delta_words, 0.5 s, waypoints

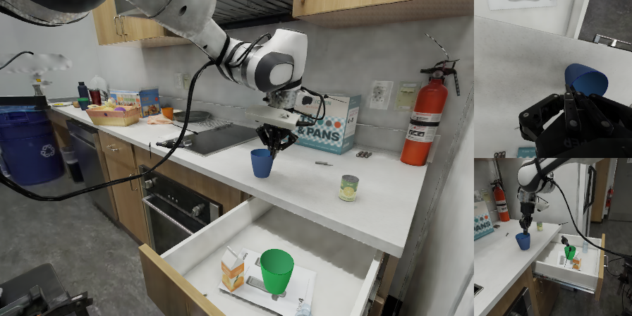R 115 258 687, -4 98 21, -86 -14 49, 3. Camera 537, 0 37 93, 100 0 0

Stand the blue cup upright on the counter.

R right 5 away 4 tipaway 0 close 3
